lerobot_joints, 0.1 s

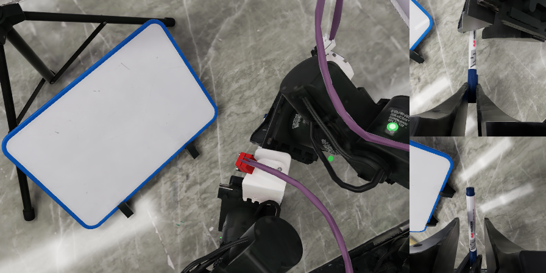R joints 23 71 46 -35 5 66, 266 -171 113, 52 12 -85, -56 -70 -44, 31. L joints -72 101 60 6 -26 -22, 204 -114 110, 65 -56 -52, -62 -78 8, 12. Camera 143 -4 755, 25 -12 -96, -44 -90 0
{"right_j1.pos": 23.3, "right_j2.pos": 71.4, "right_j3.pos": 46.4, "right_j4.pos": -34.7, "right_j5.pos": 4.9, "right_j6.pos": 65.7, "right_grip.pos": 36, "left_j1.pos": -71.7, "left_j2.pos": 100.6, "left_j3.pos": 59.6, "left_j4.pos": 5.7, "left_j5.pos": -26.4, "left_j6.pos": -22.1, "left_grip.pos": 14}

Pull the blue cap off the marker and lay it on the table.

{"right_j1.pos": 23.2, "right_j2.pos": 70.9, "right_j3.pos": 46.2, "right_j4.pos": -35.0, "right_j5.pos": 4.6, "right_j6.pos": 65.4, "right_grip.pos": 37, "left_j1.pos": -71.7, "left_j2.pos": 100.6, "left_j3.pos": 59.6, "left_j4.pos": 5.8, "left_j5.pos": -26.4, "left_j6.pos": -22.0, "left_grip.pos": 0}
